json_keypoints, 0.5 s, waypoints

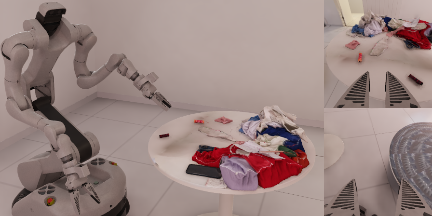R 431 -240 -203, 50 -2 -86, 0 -100 3, 119. L 442 397 116, 74 20 -64, 27 -96 0, 45. Base. Camera 1563 -1249 836, -54 77 -34, 82 58 0
{"right": {"points": [370.4, -236.6, -99.2, 430.7, -170.2, -204.9, 430.9, -308.9, -200.8]}, "left": {"points": [352.7, 372.0, 192.9, 450.5, 365.2, 116.4, 433.0, 427.8, 116.2]}, "base": [0.0, 0.0, 0.000]}

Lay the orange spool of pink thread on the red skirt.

{"right": {"points": [370.4, -236.6, -99.2, 430.7, -170.3, -204.9, 430.9, -308.8, -200.8]}, "left": {"points": [352.7, 372.0, 193.1, 450.5, 365.5, 116.7, 433.2, 427.7, 116.5]}, "base": [11.1, 0.2, -0.010]}
